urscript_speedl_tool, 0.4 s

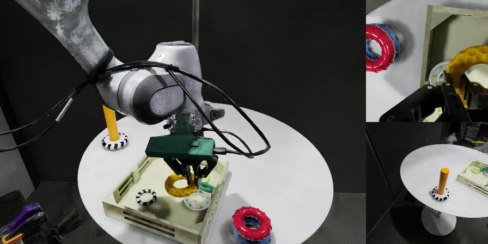R 26 431 459, 12 99 -3, -95 12 28, 15. Camera 548, 0 48 88, 100 0 0

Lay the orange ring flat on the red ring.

speedl(in_tool([0.015, -0.118, -0.001, -0.07, -0.02, -0.33]), a=5)
rq_move(254)
